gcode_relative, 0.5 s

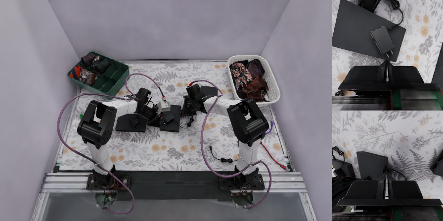R 361 -49 17, 42 38 -82, 2 -91 -41, 0. L 289 76 19, -4 -69 -72, -95 -18 23, 0. Camera -188 19 950, 52 2 -85, 0 -100 -2

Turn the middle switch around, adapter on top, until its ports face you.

T1 G91 G1 X7.3 Y2.9 Z2.7 A0.4 B-0.5 C-0.1 S0.0
T2 G91 G1 X-6.8 Y-2.4 Z-5.9 A0.4 B0.6 C0.0 S0.0
